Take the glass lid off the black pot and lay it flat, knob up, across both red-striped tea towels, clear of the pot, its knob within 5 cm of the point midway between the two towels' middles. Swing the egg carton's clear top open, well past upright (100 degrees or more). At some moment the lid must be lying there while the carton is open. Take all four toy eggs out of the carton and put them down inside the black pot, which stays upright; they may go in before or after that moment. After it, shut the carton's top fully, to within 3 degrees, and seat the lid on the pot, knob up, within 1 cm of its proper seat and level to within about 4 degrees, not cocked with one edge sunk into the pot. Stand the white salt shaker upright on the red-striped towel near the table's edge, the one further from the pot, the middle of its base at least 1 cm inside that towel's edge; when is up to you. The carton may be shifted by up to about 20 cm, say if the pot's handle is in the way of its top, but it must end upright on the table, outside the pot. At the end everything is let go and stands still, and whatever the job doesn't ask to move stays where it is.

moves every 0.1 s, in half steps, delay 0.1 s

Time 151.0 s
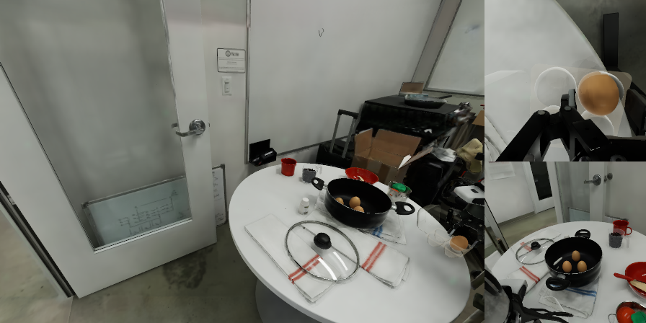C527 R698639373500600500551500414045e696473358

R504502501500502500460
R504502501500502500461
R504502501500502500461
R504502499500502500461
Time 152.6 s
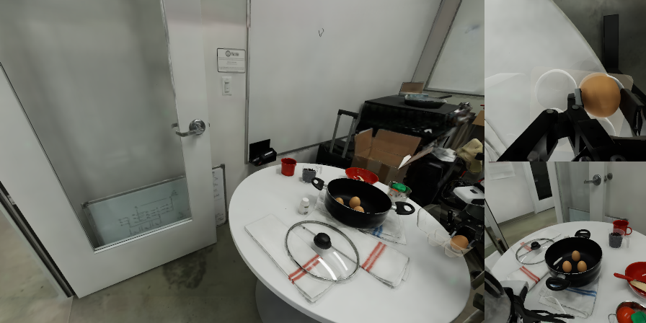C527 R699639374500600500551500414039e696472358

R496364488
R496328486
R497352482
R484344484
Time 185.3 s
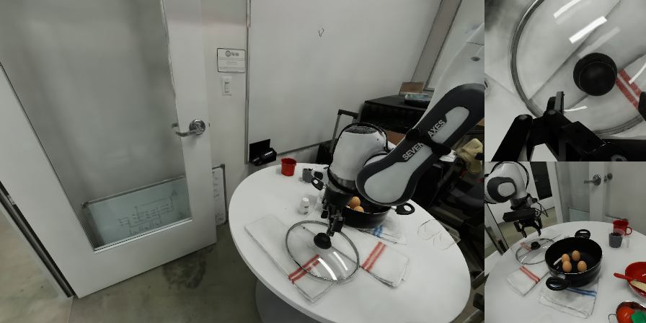C527 R574624372498600502487502401072e632471326

R503496491493506497500
R501496494495506497500
R501496496
R499496496
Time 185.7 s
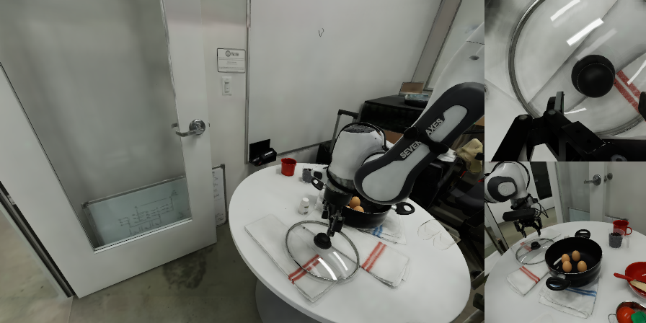C527 R574624372500600500484500401072e632471325

R502496498
hold
hold
hold
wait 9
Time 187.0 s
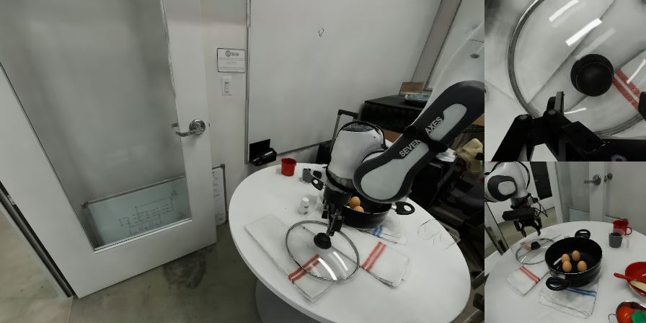C527 R574623372500600500483500401072e632471325

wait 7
R500518500
R502534500
R500550500
R498560502
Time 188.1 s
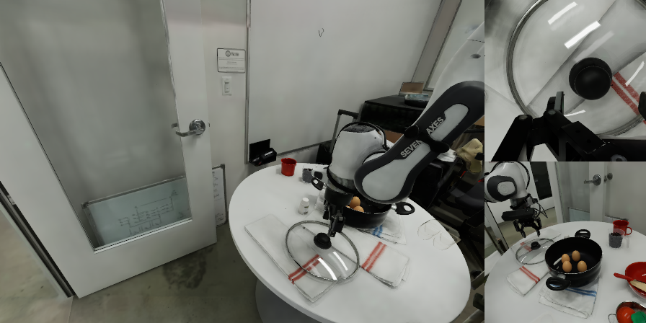C527 R576624371501600500483500401072e632471325

R493562507
R487558510
R482548513
R480542513
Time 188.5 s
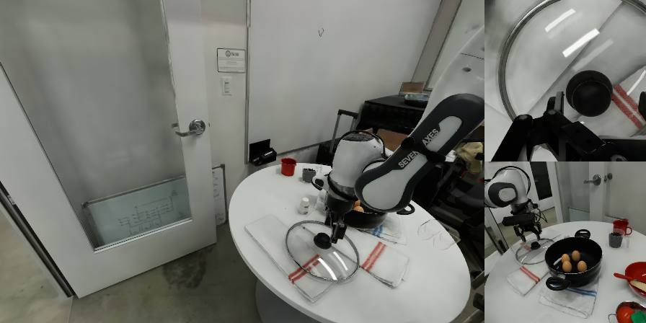C527 R578630370503600499483499401072e631475326

R478538513503498506500
R480538513503498506500
R480540513
R481542511
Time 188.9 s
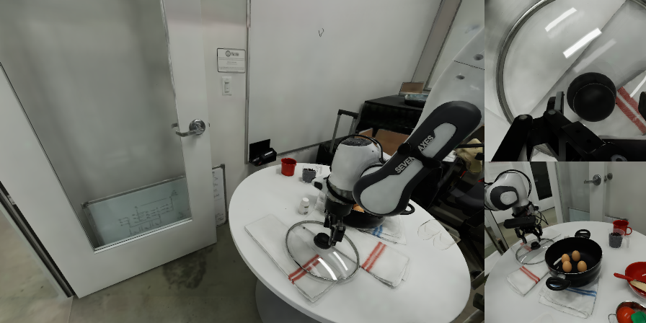C527 R577633370502600499483500401072e630477327

R481536511
R481530511
R481526511
R481522511
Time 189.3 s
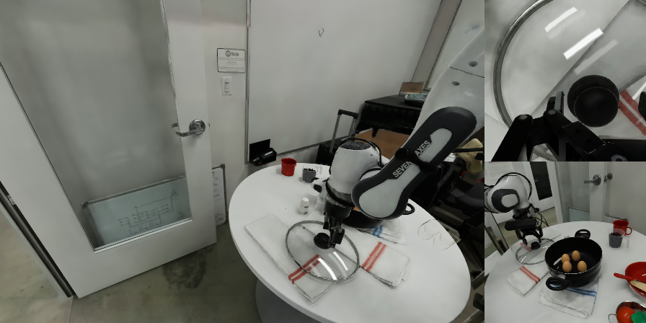C527 R577635370502600500483500401072e629480327

R483520509
R488516504
R494508501498500502460
R498502500498500502460
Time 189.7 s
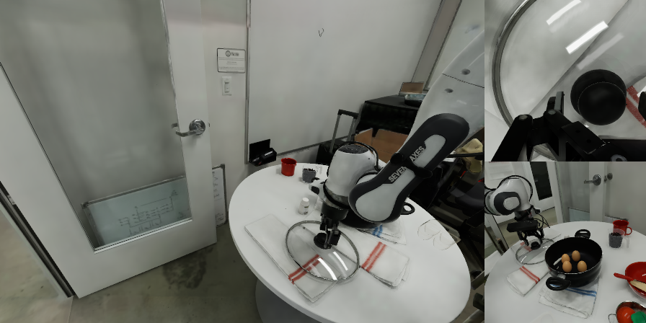C527 R575638371501600501484501401070e629482328

R500496502498500500460
R502494502498500500460
R502494500500500500460
R504496497500500500460
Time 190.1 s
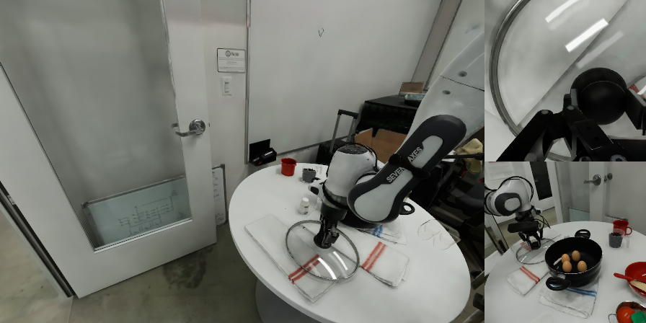C527 R575638371500600500484500401046e629483328

R504496497500500500460
R504496497500500500460
R504496497
R504496497
R504496497
R504496497
R504496497
R504496497
R504496497
R502496498
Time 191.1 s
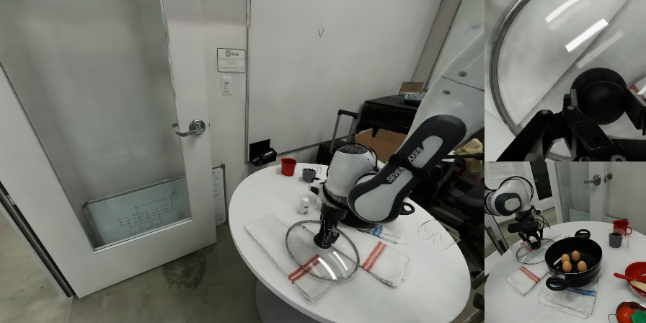C527 R575638371500600500484500401046e629483328

R502496498
R500496500
R500496500
R498496500
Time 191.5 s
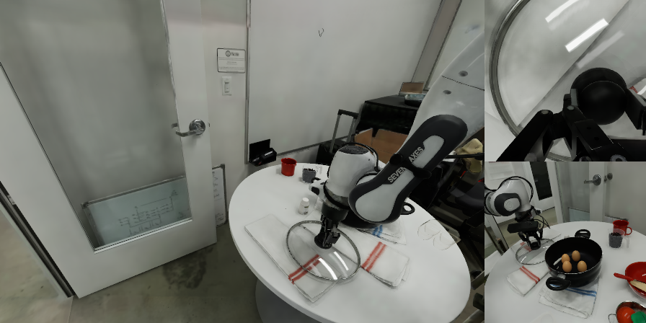C527 R575638371500600500484500401046e629482328

R498496500
R496496501
R496496501
R496496501
R496496503
R498496502
R498482502
R500468500
R500436500
R502408498
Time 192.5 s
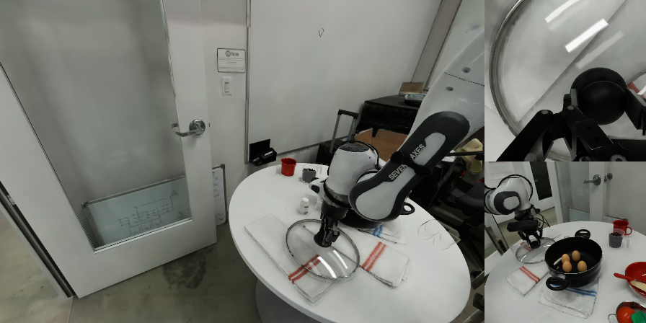C527 R575636372499600501484501401046e630480328

R505374495
R507348491
R518336497
R529332502499500494490
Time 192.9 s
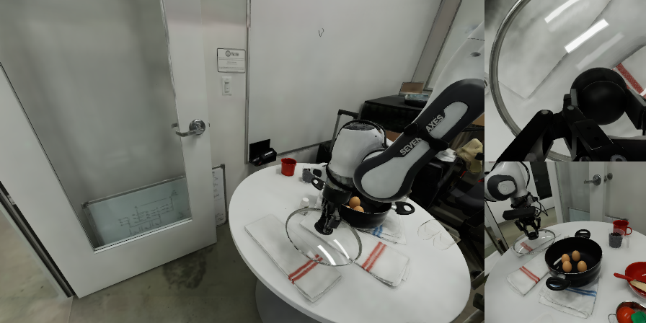C527 R573619372498600501484500401046e634469325

R552378523499500492490
R573426542501500492490
R585468558501500492490
R570494552501500494490
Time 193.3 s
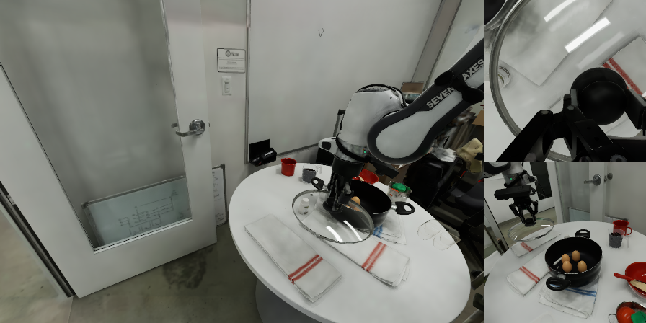C527 R578600375498600500483500401046e642455321

R567504555501498494490
R561502560503498493490
R562498566503496493490
R549496557503496495490
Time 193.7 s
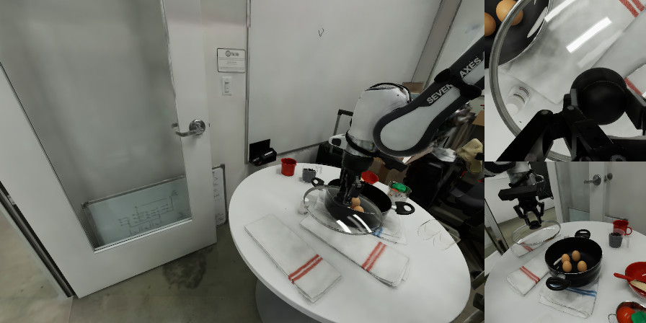C527 R589601383500600500482500402046e646454324

R554494561503496495490
R558494564503498495490
R565494571503498493490
R554494561503498493490
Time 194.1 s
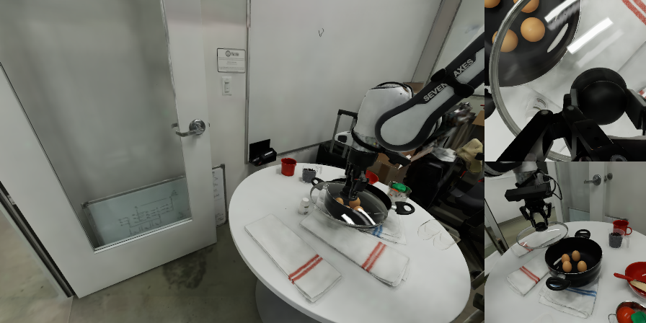C527 R597601391501600500482500402046e649454327

R556496562503496493490
R556496564503496493490
R561496572503496493490
R552496563503496493490
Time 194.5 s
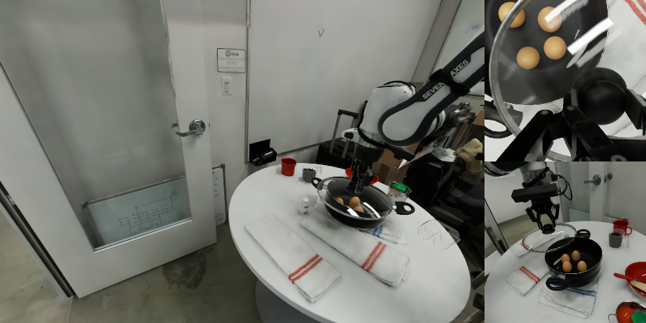C527 R606601398502600501482501402046e652454330

R553496569503496493490
R553498573503496493490
R556498579503498493490
R547500570501498494490
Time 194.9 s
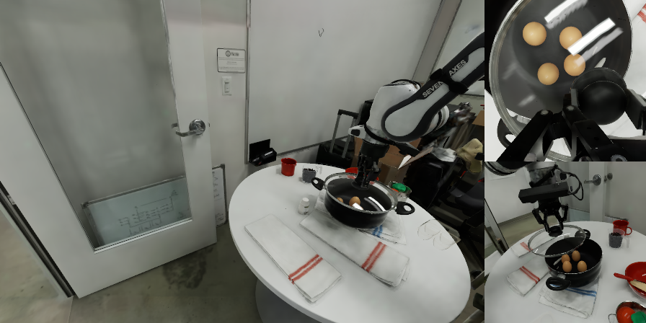C527 R616600406503600502483503402046e655454333

R544508566501498494490
R535514561501496494490
R531520558501496494490
R526522553501496494490
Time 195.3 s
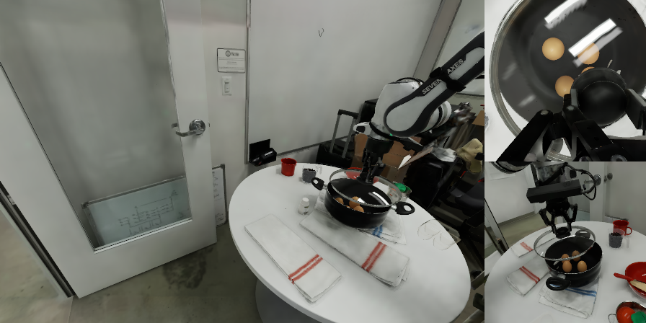C527 R623599412503600502482503402046e658454336

R521520549501496494490
R512522543501496494490
R505524536501496494490
R503526532501496494490
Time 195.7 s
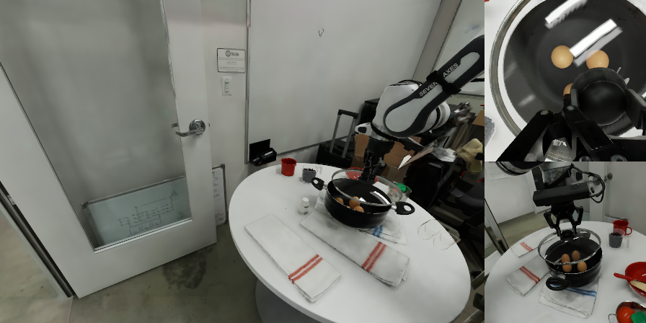C527 R627601416504600502482503402046e659456338

R500528530501496494490
R502530530503496493490
R502526530503498495490
R501522532503498495490e497526521
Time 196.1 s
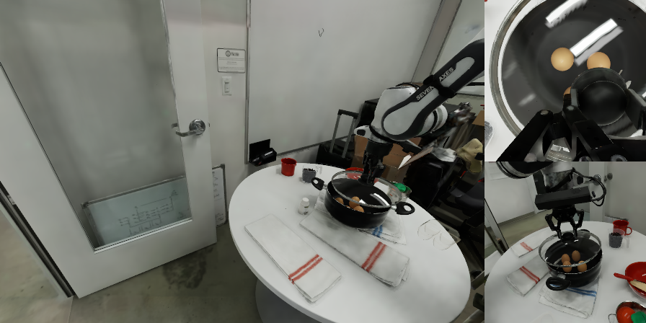C527 R627604416505600501483502402046e658458339

R499516533503498495490
R497512533
R494510529
R492510526
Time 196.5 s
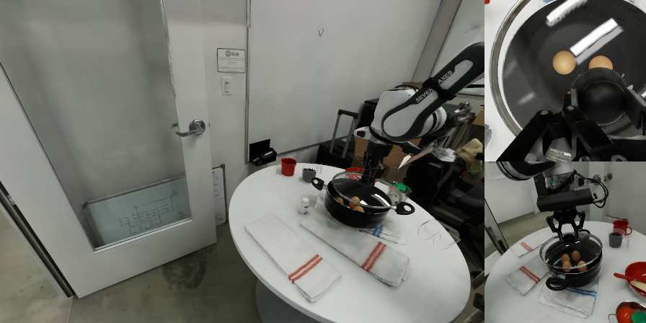C527 R628605417505600502484503401046e659459340

R491510522
R494510513
R499506506
hold
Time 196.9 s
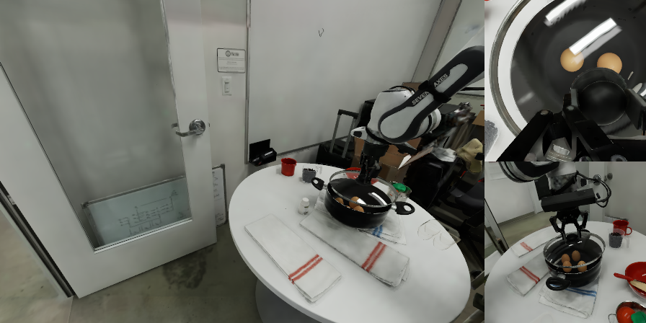C527 R627606420506600503484504401046e658461341

hold
R501496496
R501496496
R501496496
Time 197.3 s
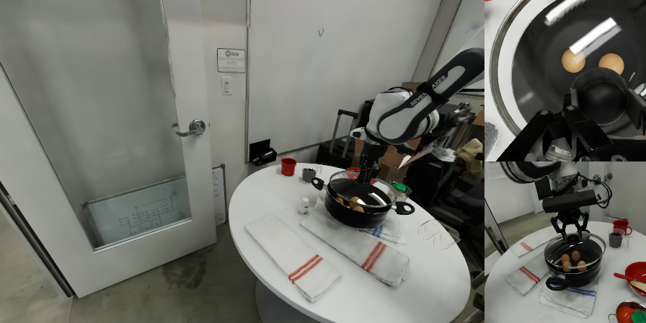C527 R627607420507600503484504401046e658462342

R501496496
R501506496
R501516496
R502526498
R502534498
R500530500
R499522504
